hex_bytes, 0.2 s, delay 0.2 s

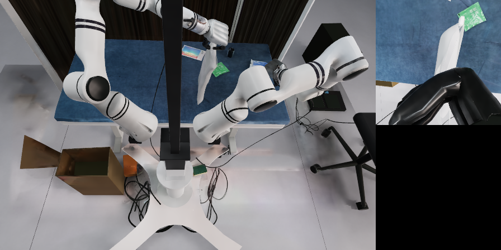R 443 821 758, 11 99 3, -50 3 87, 51, tips -18 90 125, -31 132 143, -33 83 89, -45 83 72, -61 80 64. L 124 639 762, -15 97 20, 99 14 6, 6, tips -1 98 109, 17 110 138, 23 84 90, 37 81 76, 53 79 68. Camera 955, 3 86 51, 100 -4 0

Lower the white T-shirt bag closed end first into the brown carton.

80080080080080080070E800800800800800800800800800800800800800800800800800800800800800FFF800800800800800800800800800800800800800800800
